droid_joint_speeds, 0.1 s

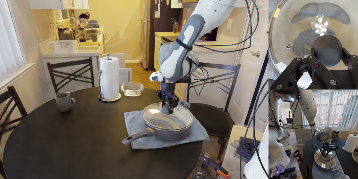R joints -26 18 3 -139 -10 156 -78, 446 -186 120, -3 -4 -100, -91 42 1, 56. Camera 135 564 600, 52 -75 -42, -82 -57 -1

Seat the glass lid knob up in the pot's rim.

[0.01, 0.04, -0.01, 0.01, -0.01, 0.03, 0.01, 0.82]
